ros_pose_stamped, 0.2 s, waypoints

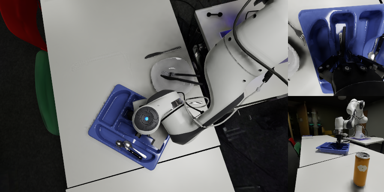R 606 235 21, 0 0 -100, 73 68 0, 27. Camera 626 272 817, -7 -21 -97, -96 26 1
pose: {position: {x: 0.6056, y: 0.2353, z: 0.0206}, orientation: {x: 0.398, y: 0.917, z: -0.002, w: 0.001}}
gripper: {position: 0.0273}

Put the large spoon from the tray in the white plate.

pose: {position: {x: 0.6038, y: 0.2340, z: 0.0217}, orientation: {x: 0.398, y: 0.918, z: -0.004, w: 0.000}}
gripper: {position: 0.0269}
